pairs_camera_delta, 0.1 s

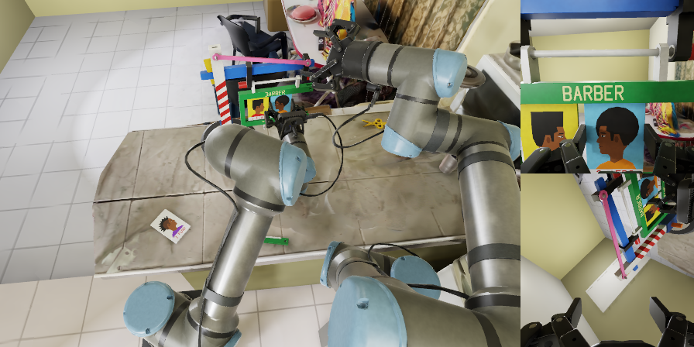R 114 -282 712, -69 -35 64, -28 94 21, 87. L 74 -250 1070, -17 -82 55, 99 -15 9, 74. Camera 945, -3 -56 -83

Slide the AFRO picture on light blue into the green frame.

R: position x=+0 y=+0 z=+0 grip=+1 | L: position x=+0 y=+0 z=+0 rotation rx=+0.0 ry=-0.1 rz=+0.1 grip=-41
